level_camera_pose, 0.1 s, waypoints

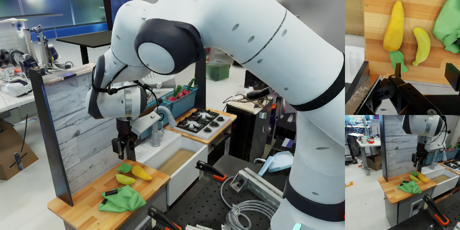R -178 586 870, -7 100 6, -47 2 -88, 62. Camera 724, 0 44 90, 100 0 0
R456647467493600506453502412062

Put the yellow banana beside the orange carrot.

R462633462492600502454498411068
